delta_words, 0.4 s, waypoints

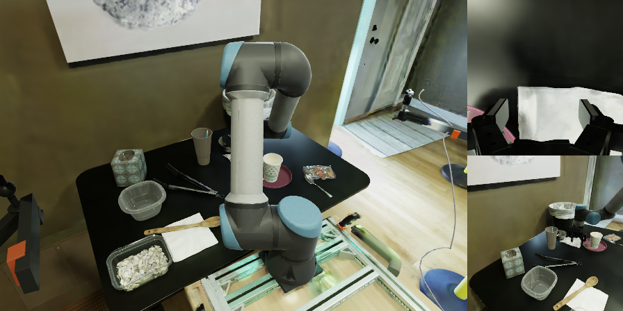R 42 799 1054, 0 100 0, -56 0 83, 68. Camera 852, 0 58 81, 100 -1 0

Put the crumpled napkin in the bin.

R right 2 down 27 tipnear 1 ccw 1
